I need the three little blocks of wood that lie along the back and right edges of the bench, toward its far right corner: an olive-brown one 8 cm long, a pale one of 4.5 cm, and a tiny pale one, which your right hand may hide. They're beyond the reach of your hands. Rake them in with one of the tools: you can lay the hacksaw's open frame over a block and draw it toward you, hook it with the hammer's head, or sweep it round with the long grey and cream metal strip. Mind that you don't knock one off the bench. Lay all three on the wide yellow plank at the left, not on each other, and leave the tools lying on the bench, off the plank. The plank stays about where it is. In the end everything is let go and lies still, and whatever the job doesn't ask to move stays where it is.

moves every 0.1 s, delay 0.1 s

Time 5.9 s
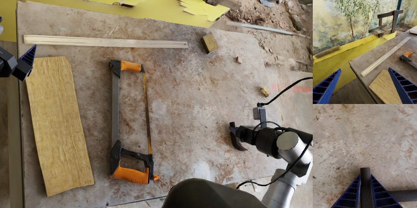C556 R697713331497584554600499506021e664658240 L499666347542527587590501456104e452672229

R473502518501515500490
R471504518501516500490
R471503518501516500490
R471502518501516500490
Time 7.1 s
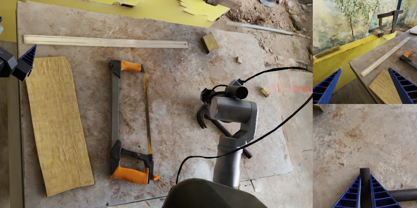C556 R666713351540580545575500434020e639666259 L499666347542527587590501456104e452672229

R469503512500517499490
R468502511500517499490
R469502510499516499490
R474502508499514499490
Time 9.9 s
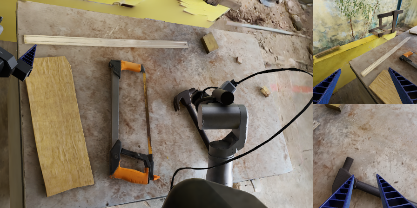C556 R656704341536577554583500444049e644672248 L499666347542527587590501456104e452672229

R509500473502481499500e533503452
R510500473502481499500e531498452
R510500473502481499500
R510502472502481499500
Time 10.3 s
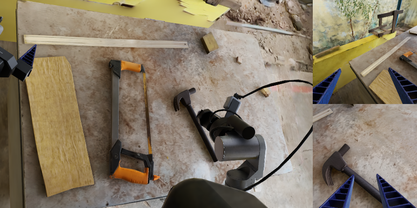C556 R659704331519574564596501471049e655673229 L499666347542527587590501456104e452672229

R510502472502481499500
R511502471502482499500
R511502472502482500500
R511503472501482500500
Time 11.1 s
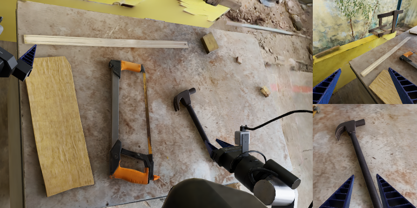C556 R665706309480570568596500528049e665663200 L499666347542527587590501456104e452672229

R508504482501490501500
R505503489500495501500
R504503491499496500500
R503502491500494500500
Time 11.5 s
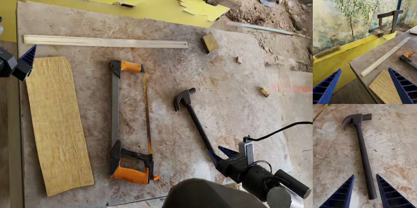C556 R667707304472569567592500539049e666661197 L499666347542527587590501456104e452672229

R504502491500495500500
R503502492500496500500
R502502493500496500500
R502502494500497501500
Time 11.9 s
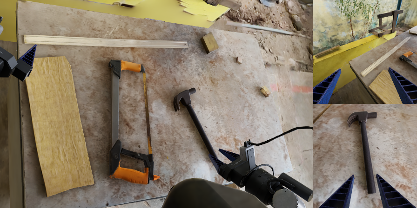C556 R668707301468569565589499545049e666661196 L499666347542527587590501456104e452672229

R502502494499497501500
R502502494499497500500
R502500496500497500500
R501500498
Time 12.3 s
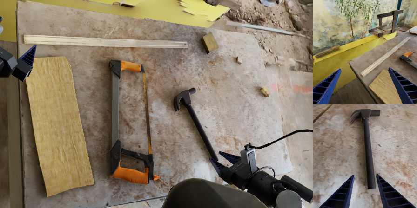C556 R668708299464569563587500549049e666660196 L499666347542527587590501456104e452672229

hold
hold
hold
R503505502
R507510504
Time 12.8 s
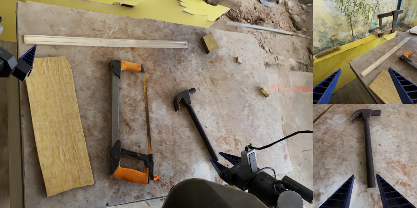C556 R669708299464568563587499550049e666660197 L499666347542527587590501456104e452672229

R507512504500499500500
R505510503
R501508501
R499508501
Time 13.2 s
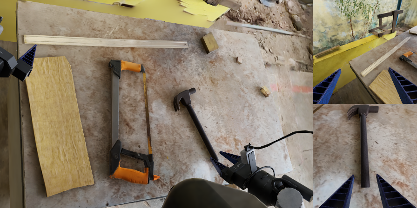C556 R672712301464569563586499550049e666661199 L499666347542527587590501456104e452672229

R499507501
R499507501
R499507501
R498507500
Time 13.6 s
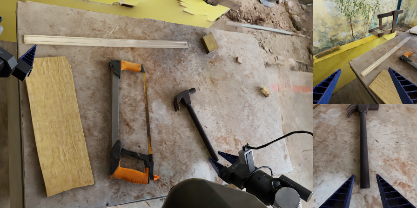C556 R672714301464568563586499551049e666662200 L499666347542527587590501456104e452672229

R499505500
R499504500499500501460
R499502500499500501460
R499501500500500500464
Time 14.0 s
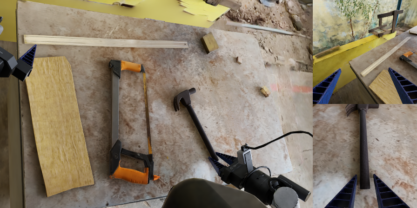C556 R671715301463568563586500551021e666663200 L499666347542527587590501456104e452672229

R499501500500500500480
R499501499500500500480
R500501500500500500480
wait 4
R502497502500501500490
R504493504500503500490
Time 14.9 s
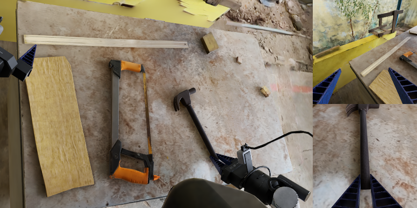C556 R671715301463568563586500550021e666663200 L499666347542527587590501456104e452672229

R512493512502508501490
R520494520504512501490
R525495525504516501490
R525495526504516501490
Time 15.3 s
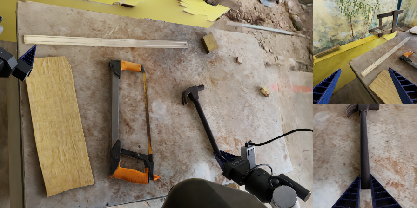C556 R678715307473567569593500536021e665664202 L499666347542527587590501456104e452672229

R524495527505516501490
R523496526505516501490
R523496526504516500490
R523496526504515500490
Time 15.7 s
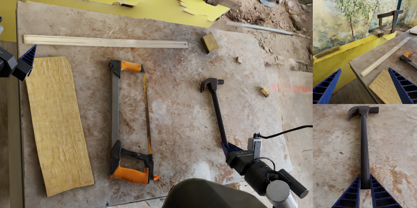C556 R688715317490563577599500513021e663667207 L499666347542527587590501456104e452672229

R524495527505515500490
R524495526505516500490
R513496516503509500490
R510495515503507500490
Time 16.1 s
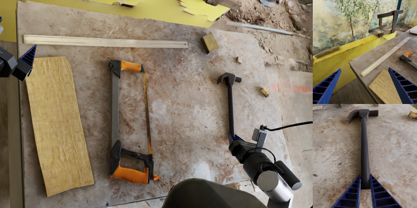C556 R697714325506560580600499493021e662670212 L499666347542527587590501456104e452672229

R514496517503509500490
R515496518503509500490
R508496511503505500490
R506496509502504500490
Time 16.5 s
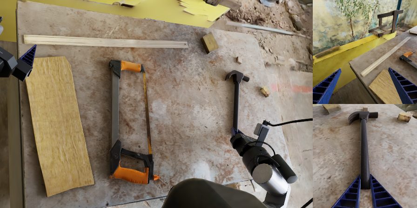C556 R701714330514558580599500483021e660671217 L499666347542527587590501456104e452672229

R508496510502505500490
R508496510502505500490
R506496508502504500490
R505496507502503500490
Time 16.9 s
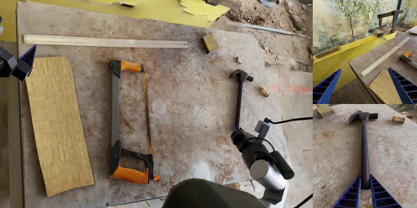C556 R704714333519557580597500477021e659672220 L499666347542527587590501456104e452672229

R504496507502502500490
R504496506502502499490
R505496506501503499490
R505496506501503500490
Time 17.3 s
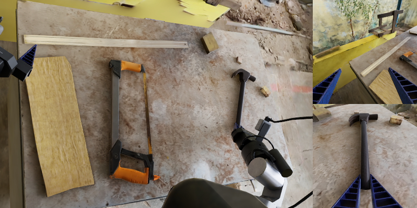C556 R705714335523556580596499473021e659672221 L499666347542527587590501456104e452672229

R503496505
R501496503
R501496502
R501497502
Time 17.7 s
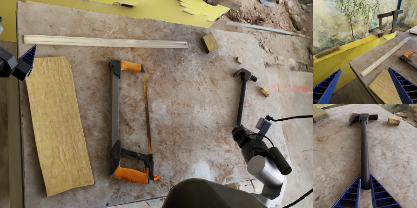C556 R706714336523555580596500472021e658672223 L499666347542527587590501456104e452672229

R501497502
R501496502
R500497501
R500497501
R500497501
R501498501
R501498501
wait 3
R507499510501505500490
R514499521501509499490
R512500530501510500490
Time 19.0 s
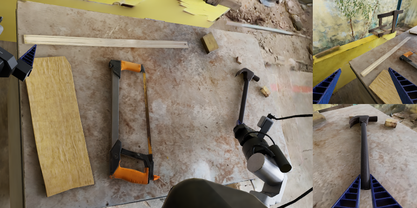C556 R710713340530554579594499465021e657672228 L499666347542527587590501456104e452672229

R509502533501509500490
R507502535501507500490
R506503535501506500490
R503503532500504500490
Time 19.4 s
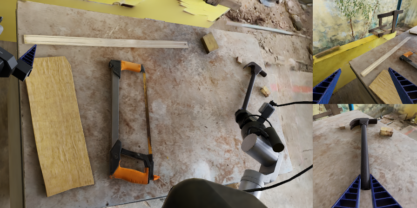C556 R714712354539552576589500454021e654668243 L499666347542527587590501456104e452672229

R499504528500503500490
R488504522500500500490
R476504517
R471504514499497501490
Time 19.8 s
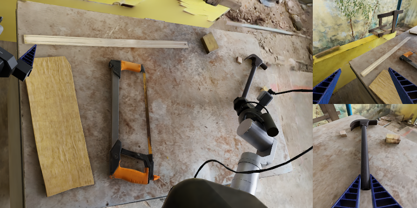C556 R712712363541551576588500452021e650663253 L499666347542527587590501456104e452672229

R469503514499496501490
R466502512499496500490
R463502511499496500490
R461503509499495500490
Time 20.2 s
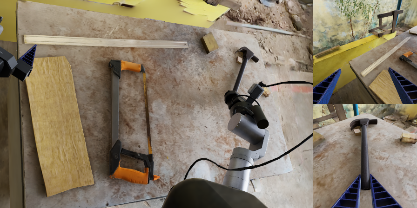C556 R699712368537552577590500457021e646666254 L499666347542527587590501456104e452672229

R462504507498495500490
R461504507498495501490
R461503507499494501490
R469504497499495500490
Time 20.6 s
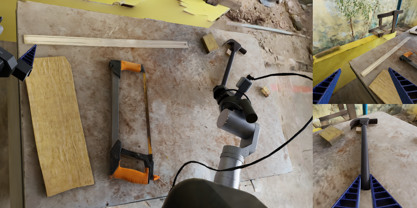C556 R685712371531553579593500463021e642670253 L499666347542527587590501456104e452672229

R476504488499497500490
R482504481499498500490
R483503479499497500490
R486504477
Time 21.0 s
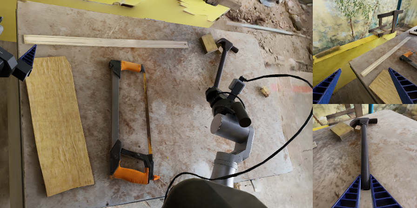C556 R678712364529553580594500466021e641676246 L499666347542527587590501456104e452672229

R487504476e495515477
R492504474499498500490
R497503474
R501503476
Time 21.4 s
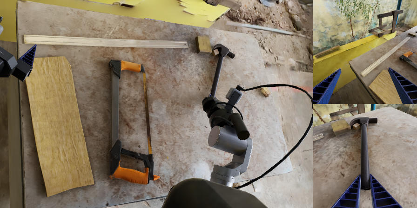C556 R675712355527553580595500468021e640681237 L499666347542527587590501456104e452672229

R501502485
R500502488
R500502487
R501503487
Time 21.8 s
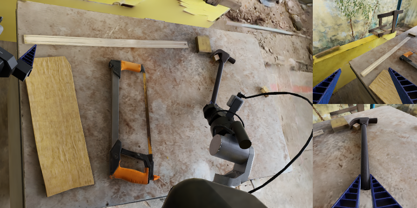C556 R675712350527553580595500468021e641682232 L499666347542527587590501456104e452672229

R501503489
R501503491
R500503492499499500490
R500503492
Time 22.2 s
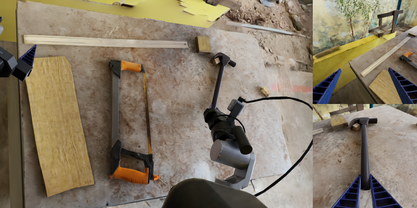C556 R675712347526553581595500469021e641683229 L499666347542527587590501456104e452672229

R500503492
R500503492
R500503493
R500504496
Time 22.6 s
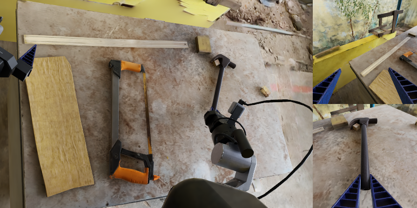C556 R675712345526553581595500469021e642683227 L499666347542527587590501456104e452672229

R500504497
R500504498
R500504498
R500504498
R500503498
R500503498
R500503498
R500502499
hold
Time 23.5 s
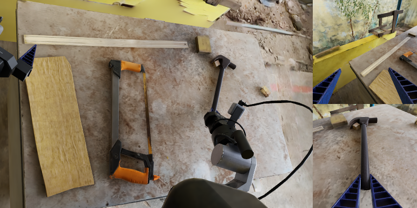C556 R676713344526553580595500469021e642683227 L499666347542527587590501456104e452672229

hold
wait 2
R503500511
R507500523500498500490
R509498532
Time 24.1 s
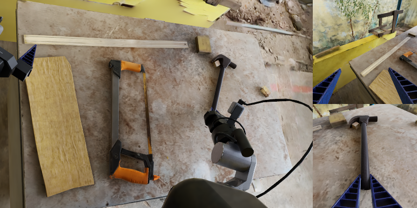C556 R677713348525554580595500470021e643681230 L499666347542527587590501456104e452672229

R509498534501498500490
R507498536501497500490
R507498536501497500490
R507498535501497500490
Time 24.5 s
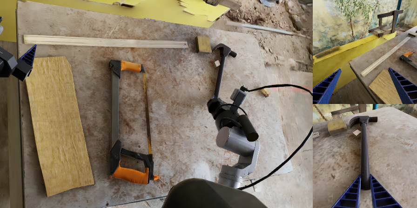C556 R681713362523554581596499474021e645675243 L499666347542527587590501456104e452672229

R506498535502497500490
R503498532502497500490
R501498528501496500490
R491498520501492500490
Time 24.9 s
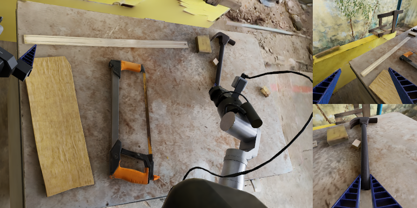C556 R682713374518552583598499479021e646667253 L499666347542527587590501456104e452672229

R482498514502488500490
R484498503502490500490
R491498493501495500490
R496498482500497500490
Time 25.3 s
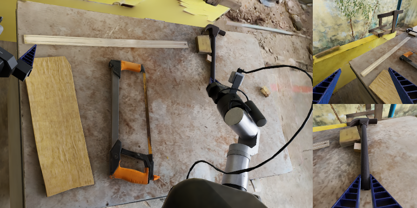C556 R677713375507551586600499492021e648665254 L499666347542527587590501456104e452672229

R496498476500497501490
R498498473
R498498473500498500490
R495498473
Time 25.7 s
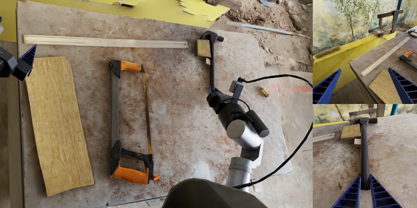C556 R676713365504552585600500495021e651671243 L499666347542527587590501456104e452672229

R493498472
R490498471500501500490
R488499469499502500490
R484498469
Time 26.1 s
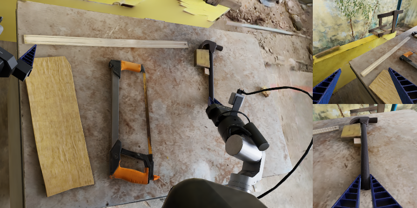C556 R673713353506553584600499494021e651676231 L499666347542527587590501456104e452672229

R483498469500502501490
R484498469500503501490
R484498469500503501490
R485498469500502500490
